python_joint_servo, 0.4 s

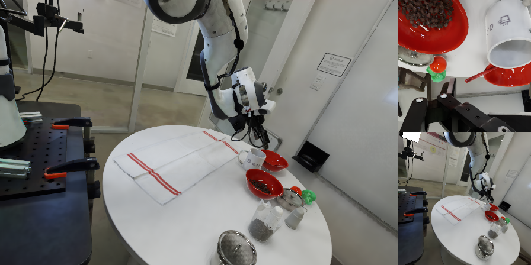R joints -12 68 12 -67 -71 160 73, 858 -59 167, 56 -26 -78, 37 93 -3, 88. Camera 157 -518 494, 55 72 -42, 83 -47 28
arm.servo_j([-0.218, 1.178, 0.202, -1.162, -1.242, 2.787, 1.272])
arm.gripper.move(0.088)

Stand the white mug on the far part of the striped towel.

arm.servo_j([-0.226, 1.241, 0.209, -1.085, -1.272, 2.818, 1.299])
